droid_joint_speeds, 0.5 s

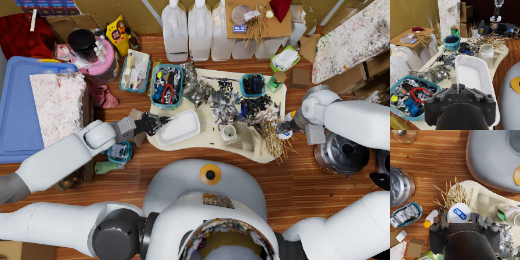R joints -106 -66 36 113 -30 32 -7, 382 -263 168, 0 0 -100, -25 97 0, 56. L joints 135 -1 -63 -119 -47 0 17, 379 192 144, 45 -65 -61, -87 -48 -14, 4. Camera 112 54 1128, 23 3 -97, 13 -99 0

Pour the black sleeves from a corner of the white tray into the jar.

[0.00, 0.00, 0.00, 0.00, 0.00, 0.00, 0.00, 0.85, 0.18, 0.40, 0.06, 0.36, -0.63, -0.04, 0.09, 1.00]
